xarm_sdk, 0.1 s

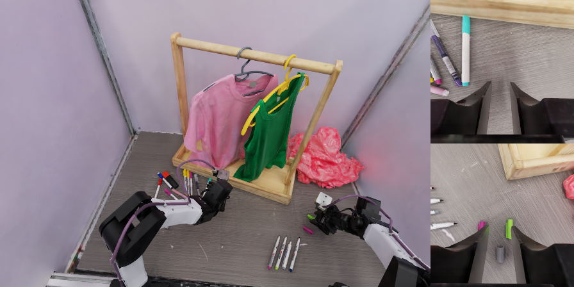R 282 -302 78, 55 59 -59, 82 -52 24, 32. L 344 73 48, 75 -13 -65, -19 -98 -2, 28. Camera -104 59 864, 68 4 -73, 7 -100 1
right.set_servo_cartesian([282.3, -302.5, 78.5, 158.3, -50.5, 74.4])
right.set_gripper_position(298)
left.set_servo_cartesian([343.6, 72.8, 47.7, -178.2, -49.2, -12.2])
left.set_gripper_position(262)

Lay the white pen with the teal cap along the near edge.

right.set_gripper_position(305)
left.set_servo_cartesian([367.4, 91.6, 55.2, -181.8, -51.9, -11.5])
left.set_gripper_position(267)
